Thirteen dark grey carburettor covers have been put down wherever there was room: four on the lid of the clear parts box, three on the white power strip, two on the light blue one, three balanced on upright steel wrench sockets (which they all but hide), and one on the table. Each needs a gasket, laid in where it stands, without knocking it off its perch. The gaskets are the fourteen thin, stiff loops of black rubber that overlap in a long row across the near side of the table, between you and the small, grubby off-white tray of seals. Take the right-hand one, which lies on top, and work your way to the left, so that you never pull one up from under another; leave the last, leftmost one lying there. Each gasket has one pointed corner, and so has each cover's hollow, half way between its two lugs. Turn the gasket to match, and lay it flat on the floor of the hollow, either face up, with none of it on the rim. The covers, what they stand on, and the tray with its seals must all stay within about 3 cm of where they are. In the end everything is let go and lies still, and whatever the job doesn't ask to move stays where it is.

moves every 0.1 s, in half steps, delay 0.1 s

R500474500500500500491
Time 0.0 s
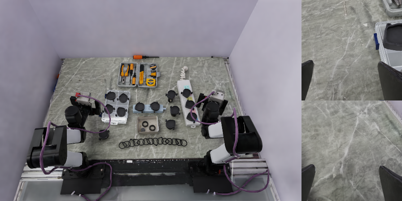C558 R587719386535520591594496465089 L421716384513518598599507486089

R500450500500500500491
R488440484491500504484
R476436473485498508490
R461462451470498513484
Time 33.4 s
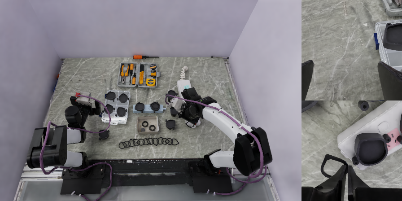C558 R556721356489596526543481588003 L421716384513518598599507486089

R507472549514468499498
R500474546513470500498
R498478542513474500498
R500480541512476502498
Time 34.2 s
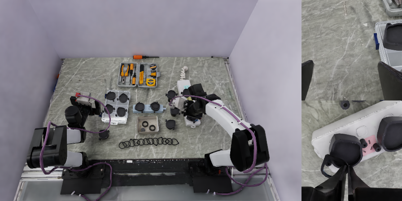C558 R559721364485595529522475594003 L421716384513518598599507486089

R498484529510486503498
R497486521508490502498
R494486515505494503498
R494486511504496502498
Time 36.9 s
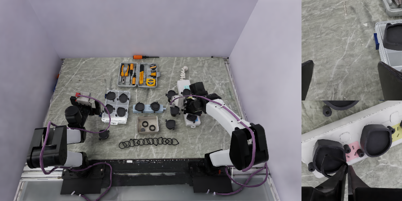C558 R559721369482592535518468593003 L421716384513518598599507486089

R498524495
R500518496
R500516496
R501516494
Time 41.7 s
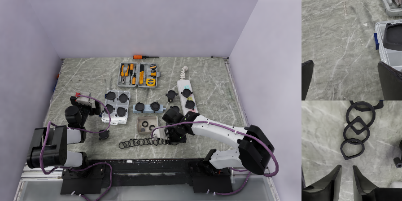C558 R534729329478597499487498599016 L421716384513518598599507486089

R481512481493496505500
R484508484494496506500
R486504488496498507500
R489502492496498507500
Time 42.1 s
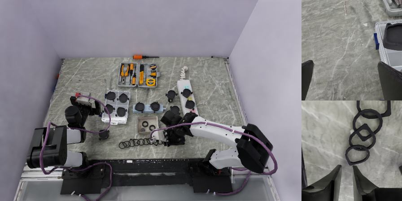C558 R533730327478597497486500599016 L421716384513518598599507486089

R489502492497498505500
R490500493497498505500
R490500493497498505500
R492500493497498505500
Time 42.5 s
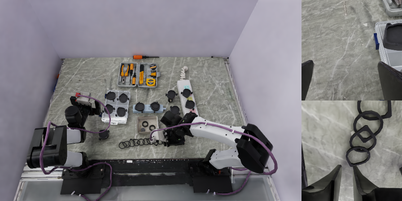C558 R533731327477597497486500599016 L421716384513518598599507486089

R494500494
R495500497
hold
hold
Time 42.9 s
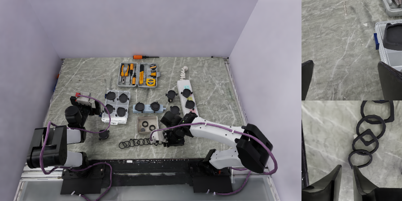C558 R532731326475597495485501599016 L421716384513518598599507486089

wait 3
R503508504
R504516505
R506522506
R504520505
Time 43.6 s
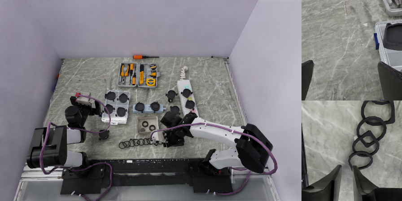C558 R532732326475597495485501599016 L421716384513518598599507486089

R501520507
R501520507
R501520507
R502514505
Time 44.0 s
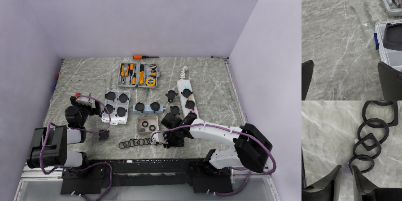C558 R532735326475597496485500599016 L421716384513518598599507486089

R502508505
R502506505
R504508505
R504512505
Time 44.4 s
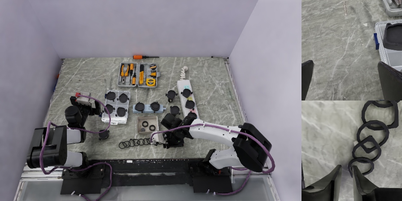C558 R532735326474597496485500599016 L421716384513518598599507486089

R505514503
R505510503
R503506504
R500504504
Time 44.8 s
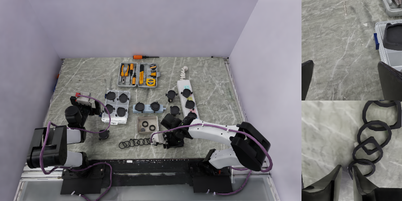C558 R532737326475597496486501599016 L421716384513518598599507486089

R500504504
R500504504
R500504504
R500504504500498500484
R500504504500498500484
R501504503500498500490
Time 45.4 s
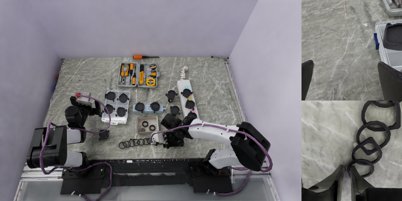C558 R532737326475597496486500599004 L421716384513518598599507486089

R504504502
R504504502
R504504502
R504504502
R504504502
R504504502
R504504502
R504504502
R504504502
R504504502
R504504502
R504490502
R504476502
R503446506497512496497
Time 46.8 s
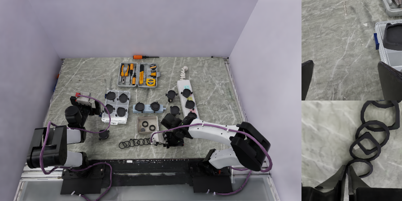C558 R532737326474597496485501599004 L421716384513518598599507486089

R505414512496524495497
R503382536496538498497
R511366551495550497497
R528374565489556494497
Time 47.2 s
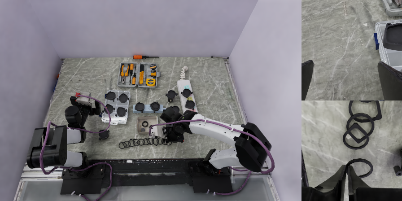C558 R531724332473596498498501600004 L421716384513518598599507486089

R537386570487558491497
R541414568482552490497
R538434559481546489497
R533444552483540493497
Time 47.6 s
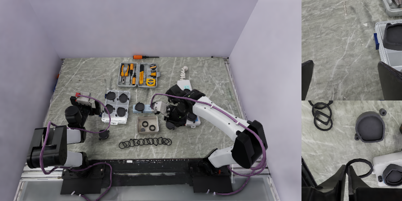C558 R535709346474597502525504597004 L421716384513518598599507486089

R528450556485538494497
R526452562488536498497
R525456566488536498497
R525460571488538498497
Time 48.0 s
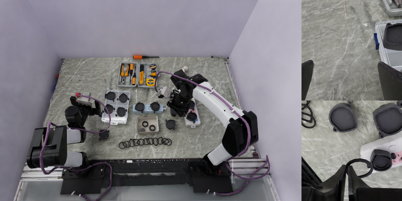C558 R538704358476597502542508590004 L421716384513518598599507486089

R524464572488538500497
R524468570488538500497
R525474571488538500497
R524478572488540500497
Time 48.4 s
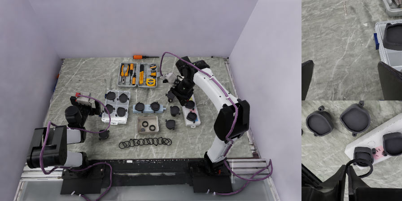C558 R542701372476597503558512581004 L421716384513518598599507486089

R523480571490538501497
R524490572489540503497
R525496571489540503497
R524500570489540503497
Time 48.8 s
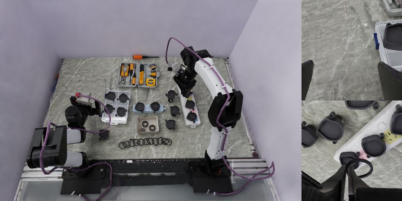C558 R545701385476597504571515569004 L421716384513518598599507486089

R521512566489540503497
R519522561489540503497
R518526555489538503497
R513516539492530502497
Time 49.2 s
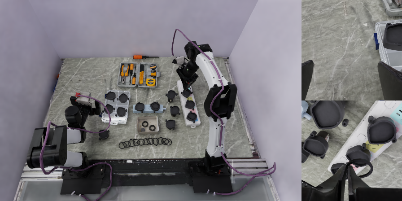C558 R548706397475597505582518555004 L421716384513518598599507486089

R509516525495528502497
R505516512496524503497
R503516511498522504497
R503522511498520504497
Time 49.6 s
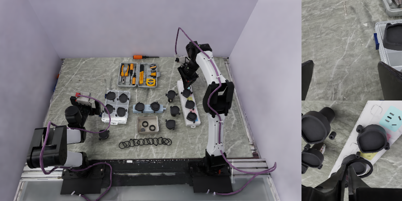C558 R549710400475597505587520546004 L421716384513518598599507486089

R505520512499518502497
R505518512499516502497
R503518511499516502497
R504518509499514502497
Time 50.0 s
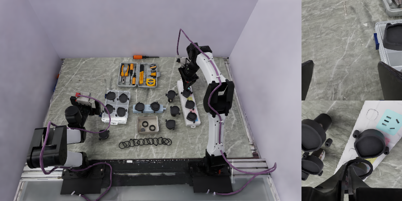C558 R549713402474596506589521540004 L421716384513518598599507486089

R505522507497514501497
R505518507497512501497
R503512506497510501497
R503508504497508501497
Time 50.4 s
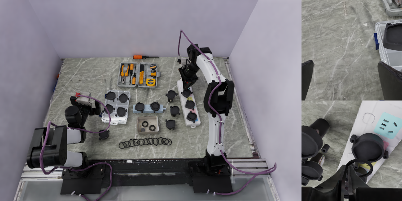C558 R550715403474596507590522537004 L421716384513518598599507486089

R504504502498506499497
R504502502498506499497
hold
R503502499
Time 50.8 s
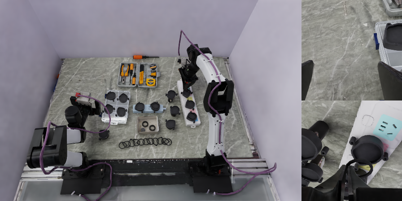C558 R550716403474596507591522536004 L421716384513518598599507486089

hold
hold
hold
hold
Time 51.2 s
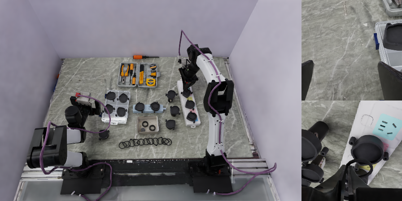C558 R550716403474596507591522534004 L421716384513518598599507486089

R505500498502500501497
R510500499
R507514499
R504518500
R499522502506496501497
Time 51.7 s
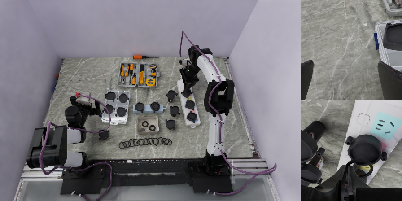C558 R551719402474597505592523532004 L421716384513518598599507486089

R498518504506496501497
R496504507509496500497
R496494511511496501497
R497492510508496502497
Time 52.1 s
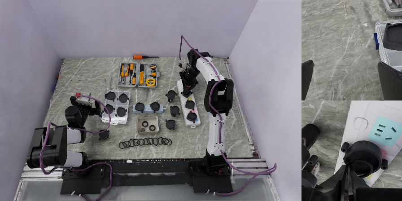C558 R551723402474597505592523532004 L421716384513518598599507486089

R497494505508496502497
R498496504506496501497
R499502502506496501497
R498496504506496501497
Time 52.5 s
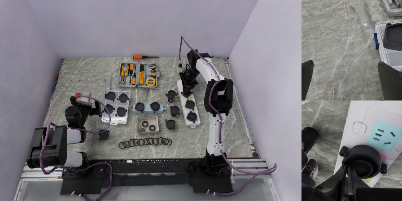C558 R551724402474597505592523532004 L421716384513518598599507486089

R500494504506496501497
R500494504506496501497
R500494504506496501497
R500494504506496501497
R500494504506496501497
R501494507506496501497
R504496509506496501497
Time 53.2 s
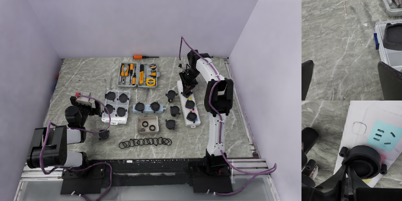C558 R551725402474596506592523532004 L421716384513518598599507486089

R504496509506496501497
R503494506
R503494504
R502494501
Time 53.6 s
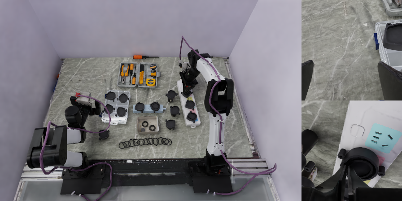C558 R551725403474596507592523533004 L421716384513518598599507486089

R502494501
R502494501
R502494501
R502494501
R502494501
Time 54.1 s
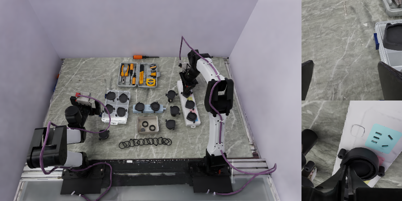C558 R552725403473596507591523534004 L421716384513518598599507486089

R502494501
R502494501
R502494501
R501494503
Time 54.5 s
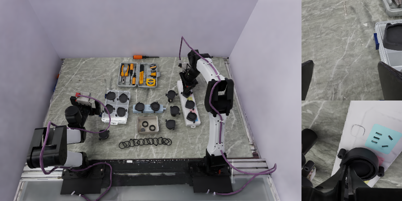C558 R552724403473596508591522535004 L421716384513518598599507486089

R502494501
R500494500
R500496500
R498496499
R498496499
R498496499
R498496499
R498496499
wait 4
R498500499498502499514
R498500499498500499509
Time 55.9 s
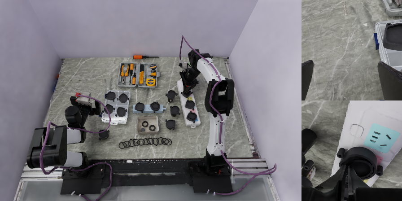C558 R552724403473596508591522535004 L421716384513518598599507486089

R498500499498500499508
hold
hold
hold
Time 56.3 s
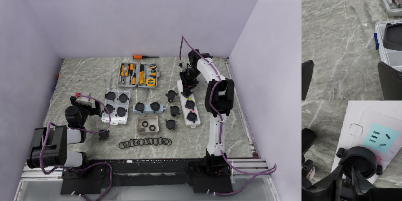C558 R552724403474596508591522535013 L421716384513518598599507486089

hold
hold
hold
hold
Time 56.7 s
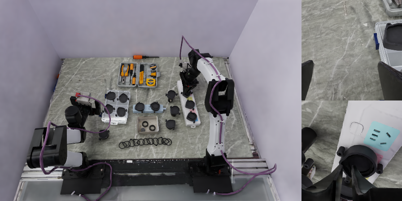C558 R552724403474596508591522534013 L421716384513518598599507486089

hold
R500504500
R500504500
R500504500
R500506500
R500506500
R500506500
R500506500
R501506498
R501506498
R500506500
R500506500
R500506500
R500504500
hold
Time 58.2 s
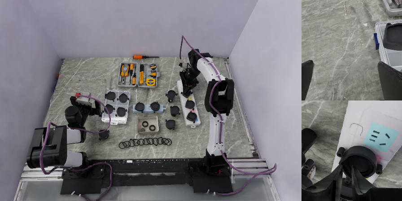C558 R552724403474596508591522534013 L421716384513518598599507486089

hold
hold
R500476500
R500454500
R498428495503508499500
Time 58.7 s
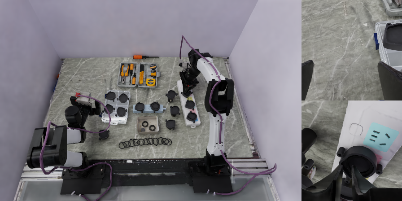C558 R552722404474596508591522534013 L421716384513518598599507486089

R499412486502514496500
R494404453500522496500
R487382432502526492500
R479386413507526492500
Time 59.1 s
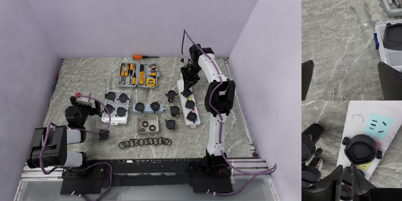C558 R552713402477597509594520527013 L421716384513518598599507486089

R474398402508526493500
R477430401506524494500
R479462404503526495500
R481482410504526493500
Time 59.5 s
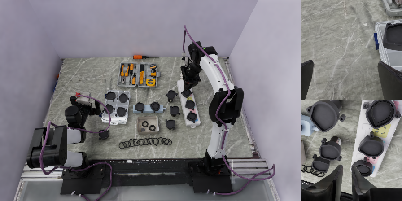C558 R547699388480597515597517518013 L421716384513518598599507486089

R480490416506526494500
R477492421510526494500
R475494425515526494500
R478500427513526493500
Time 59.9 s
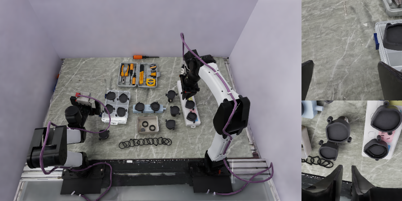C558 R544699374486598514599513508013 L421716384513518598599507486089

R478508427513526493500
R479516429512528495500
R483522431512528495500
R483526431512528495500
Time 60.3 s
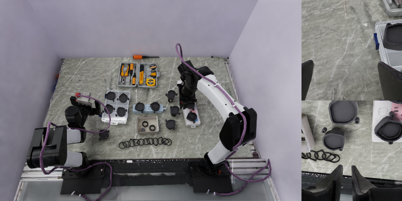C558 R540702360491598516600509499013 L421716384513518598599507486089

R482530433513528493500
R483534439513528493500
R483542439510528494504
R486550442512530495500
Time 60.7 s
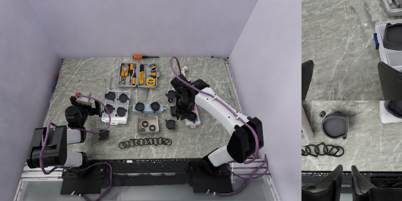C558 R536706348496598519599506491013 L421716384513518598599507486089

R488552446512530495500
R489558449512530495500
R489560458512532495500
R492562464512530495500
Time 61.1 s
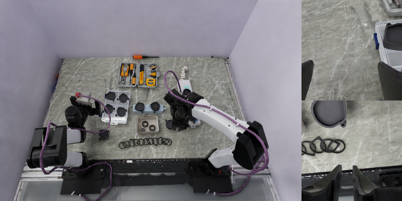C558 R534715338502598519598502481016 L421716384513518598599507486089

R495548479511526497500
R498544492513522498500
R500540500513520498500
R504544497511516497500
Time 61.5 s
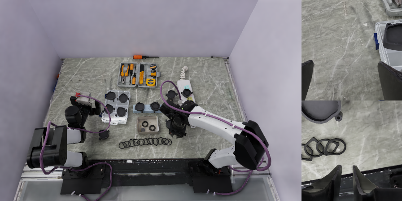C558 R532721334505598520596501471016 L422716384513518598599507486089

R506544497507514495500
R507540499507510495500
R507536499506508494500
R510534499506508494500
